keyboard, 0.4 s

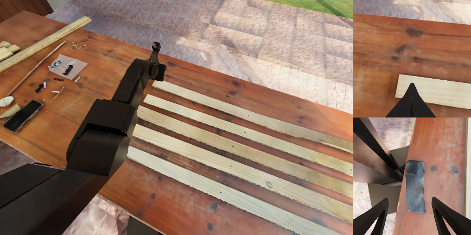R 166 501 -132, -55 82 13, 24 1 97, 62. L -77 511 530, 21 74 64, 95 0 -30, 0. Base. Camera 599, 0 87 50, 100 0 0

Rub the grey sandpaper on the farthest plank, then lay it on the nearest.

R> f4 w1 L> f4
